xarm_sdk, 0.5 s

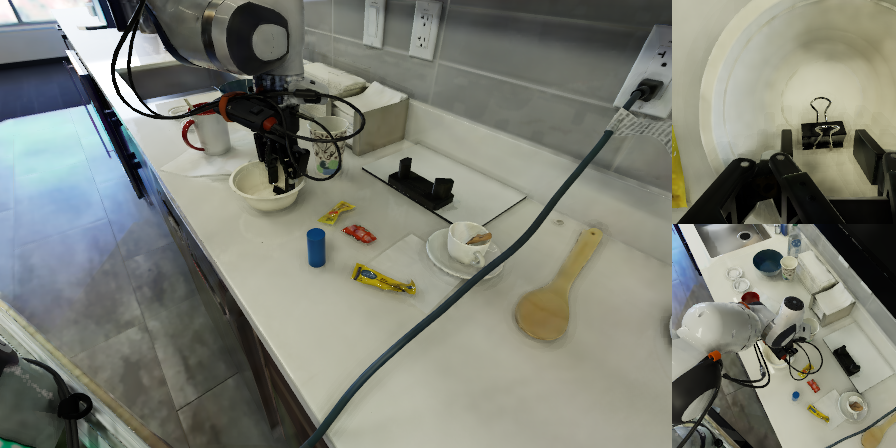R 514 -7 26, -11 1 -99, 20 98 -1, 45. Camera 80 -399 393, 66 40 -64, 51 -86 0
arm.set_servo_cartesian([514.3, -7.4, 26.0, -179.5, -6.5, 168.4])
arm.set_gripper_position(459)

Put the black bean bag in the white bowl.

arm.set_servo_cartesian([546.1, 14.8, 103.2, -179.7, -4.2, 163.4])
arm.set_gripper_position(458)
